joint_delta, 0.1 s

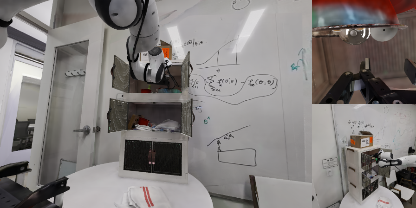R joints -56 59 66 -87 -44 188 -4, 875 -74 685, 94 27 -19, -25 96 13, 56. Camera 4 -448 415, 90 43 10, 43 -90 3

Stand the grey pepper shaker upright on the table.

R499502501498500502500501
